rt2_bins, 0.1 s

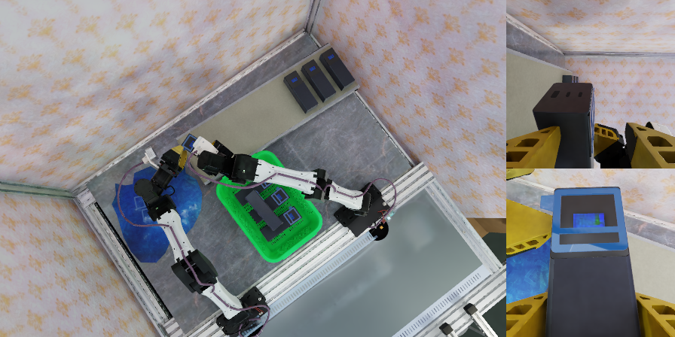R 500 15 197, 62 13 -77, 23 -97 2, 56. L 565 74 214, 27 -96 -4, 2 -3 100, 51. Camera 241 35 1424, 10 -9 -99, -66 -75 0

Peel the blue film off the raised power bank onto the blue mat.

0 128 128 128 128 128 128 216 128 128 128 128 128 128 112
